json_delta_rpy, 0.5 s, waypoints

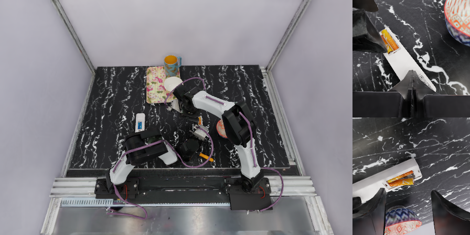R 353 -87 59, 26 -8 -96, 93 -25 28, 63. L 262 -100 38, 84 -50 -21, -53 -85 -8, 0. Camera -176 14 958, 50 1 -86, 0 -100 -1

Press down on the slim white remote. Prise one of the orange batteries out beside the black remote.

{"right": {"position": {"x": 6.6, "y": -10.7, "z": 4.3}, "rotation": {"roll": 15.4, "pitch": 2.0, "yaw": -59.0}, "grip": 0.19}, "left": {"position": {"x": -3.9, "y": 6.0, "z": -20.5}, "rotation": {"roll": 4.1, "pitch": 2.2, "yaw": -0.9}}}
